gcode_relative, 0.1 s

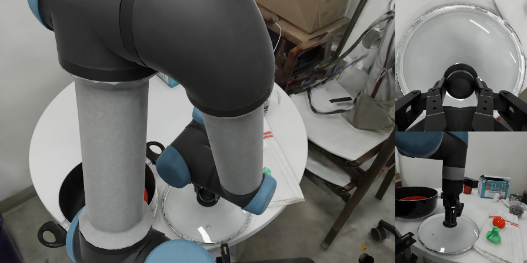R 304 -132 65, 0 0 -100, -57 -82 0, 41. Camera -199 30 851, 67 -18 -72, -26 -97 0

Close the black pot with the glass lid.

G91 G1 X-0.5 Y-1.0 Z5.0 A0.0 B0.0 C0.0 S1.2
